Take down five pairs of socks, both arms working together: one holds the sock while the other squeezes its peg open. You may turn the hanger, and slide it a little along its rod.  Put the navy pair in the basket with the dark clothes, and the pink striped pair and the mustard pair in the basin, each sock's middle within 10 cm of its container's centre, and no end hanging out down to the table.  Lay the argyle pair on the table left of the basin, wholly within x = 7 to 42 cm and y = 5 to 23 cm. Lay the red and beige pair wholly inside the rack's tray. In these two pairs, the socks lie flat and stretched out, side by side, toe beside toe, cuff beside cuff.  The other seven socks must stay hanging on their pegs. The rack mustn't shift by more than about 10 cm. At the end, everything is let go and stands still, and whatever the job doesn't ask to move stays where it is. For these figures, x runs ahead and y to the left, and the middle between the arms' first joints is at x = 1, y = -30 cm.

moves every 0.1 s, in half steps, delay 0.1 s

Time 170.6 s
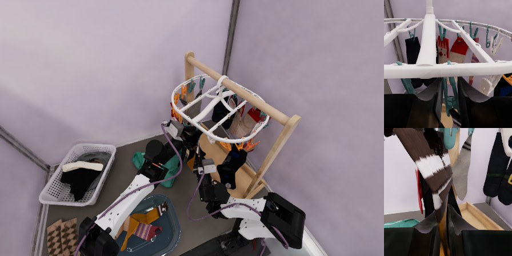C547 R509651355480458589597502523005 L513624366574464557561499421018

R535534437487508484496 L495482491
R528542438483504478496 L495482491
R524546443485502474496 L495482491
R518534451485494474496 L496482494501500498524
R504536465483488467496 L496482494503500497524
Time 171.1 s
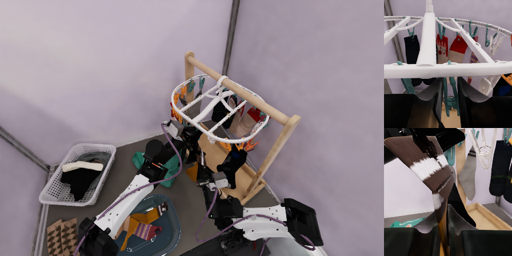C547 R513645342478457587595509529005 L513624366574465557561498420020

R485534468481474462496 L497500497503500497519
R472526469482464460496 L494514500
R466534482483472463496 L479518515
R455554488488478460496 L461518531
R448580496491486455496 L450518548499496497500
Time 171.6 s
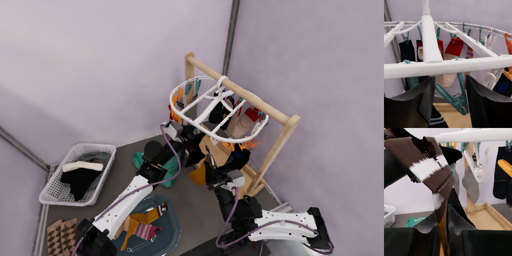C547 R516637336464461585590510543005 L512623364575464555559500419042

R460574496494492463496 L440520562497494497500
R475558498494496472496 L441522573494492498500
R481550499496498479496 L448522578495494496500
R485544500497500481496 L462536586493496497500
R489538500497500486496 L467546590488496497500
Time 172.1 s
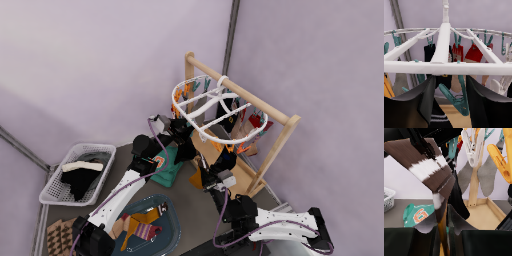C547 R513642336457467584589501546005 L502620371575461554560504420042

R483516489495484487496 L477550575486494498500
R477492477491468490496 L486554559484492498500
R462474467490454492496 L487558553484488498500
R452454460490448498496 L487558553484488498500
R431466458491446496496 L464560535484488498500
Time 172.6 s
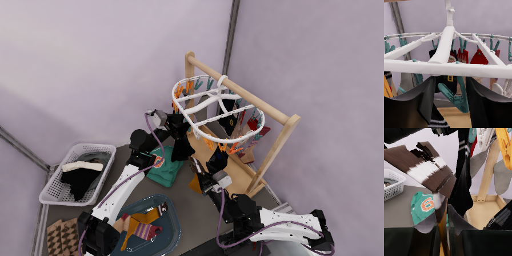C547 R507643332440474576579496561005 L500618375576460551557505418042

R416480457492444494496 L441562517484488498500
R433486468493458495496 L444562516486488498500
R437478469496460498496 L423546503487482499500
R442464467498462506496 L410534497492476499500
R452448474498466510496 L411536495491476501500
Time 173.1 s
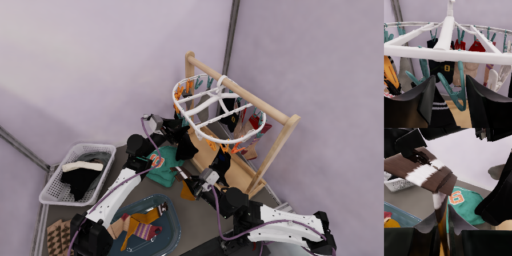C547 R493647326419486556558493581005 L494625371576464554558500418042

R451446473499468513496 L402524492494470500500
R452444476499468513496 L400520491496464500500
R450442475499468513496 L393532486493458501500
R466438484500476515496 L415522497496464500500
R468434484502478516496 L417514491498464499500
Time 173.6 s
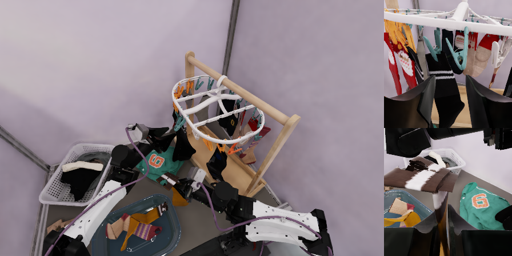C547 R481648321408492538538495592005 L478629366568468566569498428042

R466432482502476516496 L421508482500466500500
R458428482502472516496 L412518468497464501500
R466432488504478517496 L424504475502468501500
R464434487504478517496 L421502476502468501500
R461430484504476517496 L419510475499466502500
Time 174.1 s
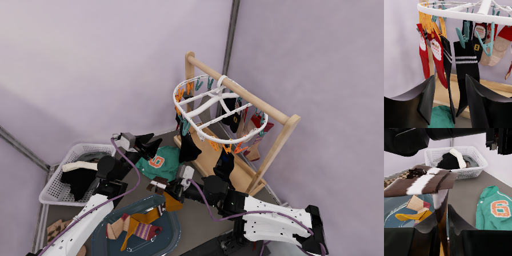C547 R473650316402498522522498598005 L466629360557469576580498440042

R455418483504474521496 L408528471495462502500
R465414490506480522496 L424522479495468502500
R465422485507480520496 L423518477495468502500
R464424483506478518496 L421524476495468502500
R455426479506474518496 L409538469490464502500
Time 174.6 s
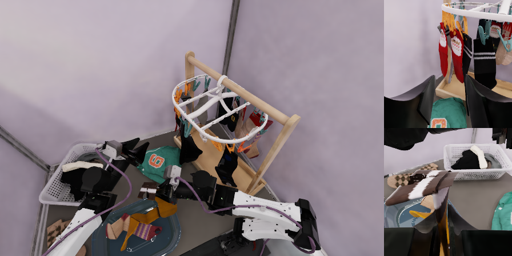C547 R464648312400501505505501600005 L453630353544471585589499454042

R463430485506480518496 L425534477492470503500
R464440478507480514496 L426526474495470502500
R461442473509480510496 L426530469493468501500
R453444467510478506496 L414540462491464501500
R461450473510482506496 L428532470493470501500
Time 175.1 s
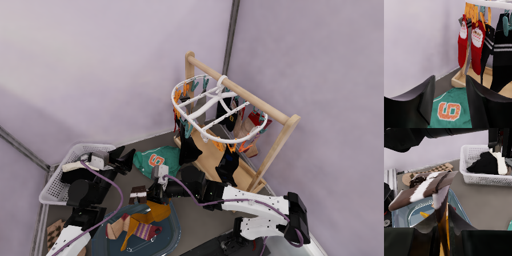C547 R455648307401504489489503599005 L439633346529473592595499470042

R461464469512482503496 L429526468494470500500
R461470469513480501496 L428532466494470500500
R451470462513478499496 L417542459491468501500
R460466470512482503496 L430536466492472499500
R463476474511482500496 L430532466494472500500
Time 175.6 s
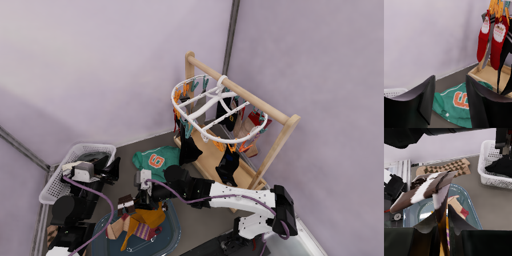C547 R447650299404513474475505597005 L426633336514473595599499486042

R464484476511482500496 L430536465492472499500
R457490473512478498496 L419546460489468500500
R465488479510482502496 L433538468490474498500
R470500483509482499496 L433536468492474499500
R470510488508482497496 L430540466490472498500
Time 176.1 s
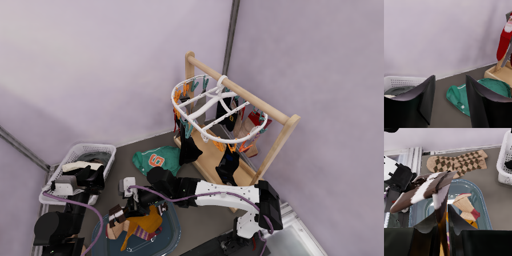C547 R441657293410523463464509593005 L414633328500473596600499500042

R464518487509480495496 L419548460487468499500
R469510491509482499496 L435542469490474498500
R473518491508482497496 L436540467490474498500
R472518490505480498496 L431544467490474498500
R465524490506478496496 L419548460488470497500
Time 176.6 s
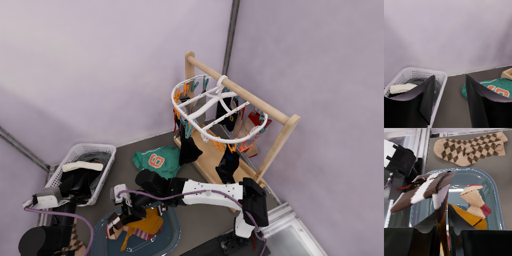C547 R437669291418534453455515588005 L402635319485474595599499515042

R468516493506482500496 L435542469490476498500
R473522493506482496496 L440540468490478498500
R473522493506482496496 L438544468488478497500
R467526491505480493496 L424548460489472495500
R473518493505482498496 L441544469491480496500
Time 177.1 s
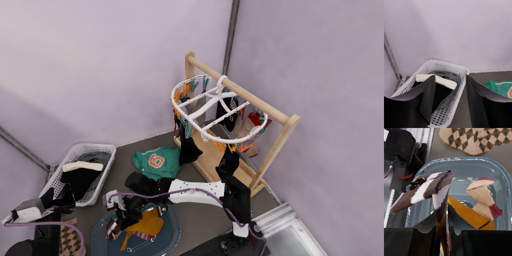C547 R433680289428542444449523583005 L388637309467475591594499534042

R478532491503484488496 L470538490491492496500
R479538493501484483496 L491536507491500496500
R478526495501486487496 L496534514492502494500
R483542495498488480496 L496532514493502495500
R488552493496488472496 L496530514493502495500
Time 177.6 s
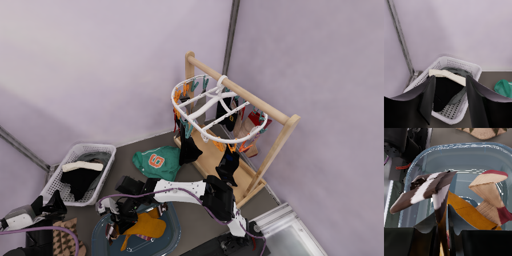C547 R430693288441552439449535579005 L384638306463476590592500538042

R485530494497490481496 L496528514493502495500
R488536493498490480496 L495524511495500496500
R494534493498490480496 L497516507
R487530495498490480496 L498510504
R489518495498490488496
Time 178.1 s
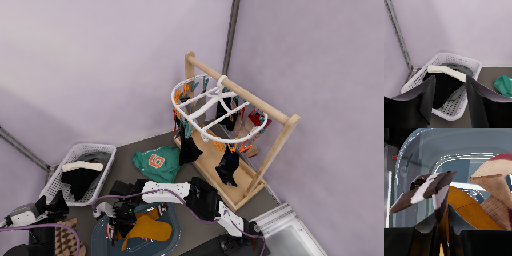C547 R428704287454560435455548576005 L384643308463481591593500538042

R495516496498490488496 L501490498
R496516498501492492496 L501488498
R491520501501494492496 L501488498
R493520501502494494496 L501488498
R493510501502494496496 L501490498
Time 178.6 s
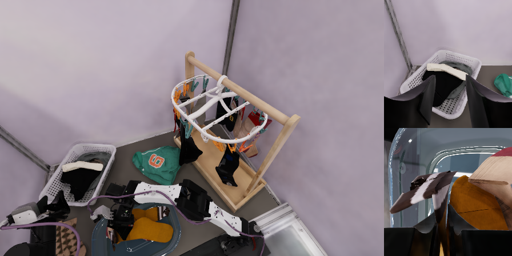C547 R428711286463563431460556572005 L384643308463481591593499538042

R488502502503494499496 L499490497
R487504505504494500496 L499492497
R487508505504494500496 L499494497
R489508506504494502496 L501496498
R490506509505496504496
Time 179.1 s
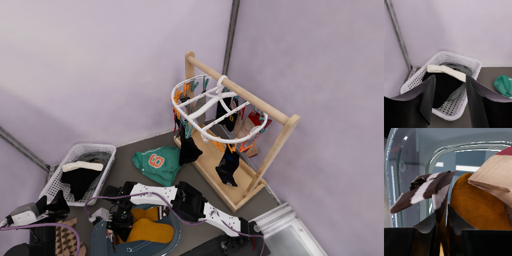C547 R428712284468564430462559571005 L384642308463480591593499538042

R489504511506496507496
R488502512507496509496
R488500514507496509496
R488500514507496509496
R488500512507498509496
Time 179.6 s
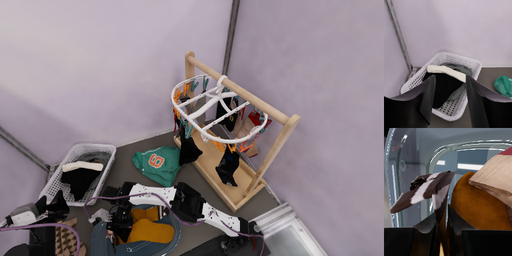C547 R428713284470564429462560570005 L384642307463480591593499538042

R489500511505498509496
R489502511506500507496
R489500511504500506496
R491500507504500506496
R493500506
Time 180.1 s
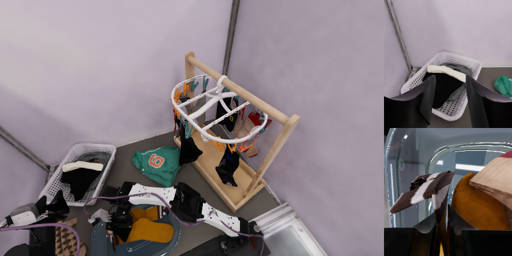C547 R428712284469564429459558570005 L384642307463480591593499538042

R494502504
R497502503
hold
hold
hold
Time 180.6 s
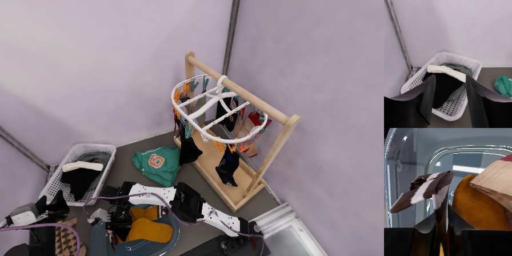C547 R427712285468564430458556571005 L384642307463480591593499538042

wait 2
R503500499499502497526
R503500499499502497526
R503500499499502497522
R506502500
R507502499
